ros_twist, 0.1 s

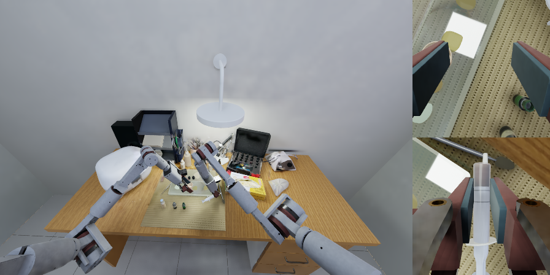R 549 -46 69, 15 -26 -95, -88 -48 -1, 13. L 577 93 95, 13 -46 -88, -95 -31 2, 51. Base. Camera 110 0 734, 82 0 -57, -1 -100 -1

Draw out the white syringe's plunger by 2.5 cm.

right_twist: {linear: {x: -0.023, y: -0.015, z: -0.001}, angular: {x: -0.06, y: 0.02, z: -0.35}}
right_gripper: {position: 0.007}
left_twist: {linear: {x: -0.048, y: -0.009, z: 0.026}, angular: {x: -0.13, y: -0.05, z: -0.17}}
left_gripper: {position: 0.052}
cmd_vel: {linear: {x: 0.000, y: 0.000}, angular: {z: 0.00}}
